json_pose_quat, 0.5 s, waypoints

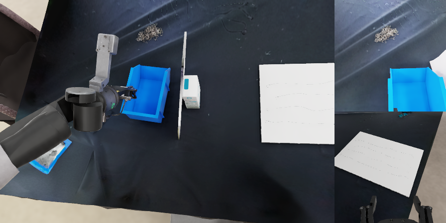R 254 -420 157, 73 32 -61, 39 -92 -1, 70. L 453 288 94, 50 -5 -87, -13 -99 -1, 3. Camera 152 14 858, 29 19 -94, 6 -98 -18
{"right": {"position": [0.254, -0.420, 0.157], "rotation": [0.094, -0.879, -0.177, -0.433], "gripper": 0.070}, "left": {"position": [0.453, 0.288, 0.094], "rotation": [0.011, 0.964, -0.066, 0.258], "gripper": 0.003}}

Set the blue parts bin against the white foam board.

{"left": {"position": [0.449, 0.272, 0.093], "rotation": [-0.002, 0.966, -0.002, 0.257], "gripper": 0.000}}
